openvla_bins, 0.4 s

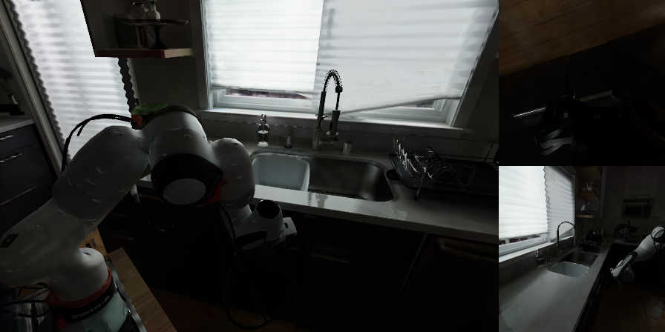R 91 348 982, 10 65 75, -85 -33 40, 88. Camera 568, 0 -89 -46

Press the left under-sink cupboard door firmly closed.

128 128 127 128 128 128 254
